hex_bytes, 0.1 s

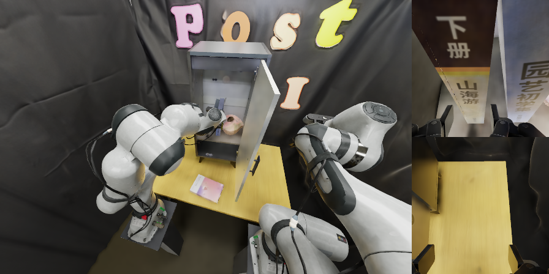R 459 489 438, 12 88 46, 96 1 -27, 89. L 35 641 802, -2 74 67, 96 19 -18, 49. Camera 1061, 0 69 73, 100 0 0

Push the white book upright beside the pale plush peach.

800800800800800800007802800816800800800721
